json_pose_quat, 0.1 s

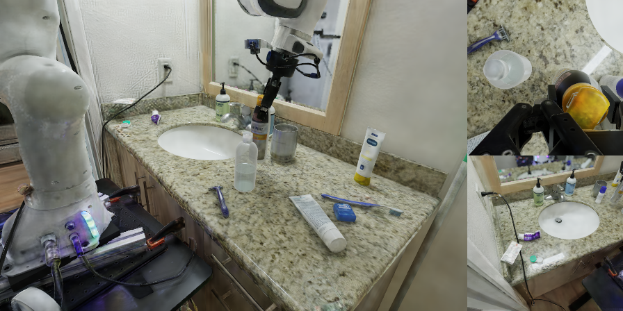R 456 -187 188, -17 23 -96, 85 53 -2, 50. Camera -99 -579 382, 67 60 -44, 67 -74 3
{"arm": {"position": [0.456, -0.187, 0.188], "rotation": [0.135, -0.481, -0.864, -0.061], "gripper": 0.050}}

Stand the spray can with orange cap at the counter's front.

{"arm": {"position": [0.398, -0.107, 0.186], "rotation": [0.117, -0.484, -0.865, -0.064], "gripper": 0.010}}
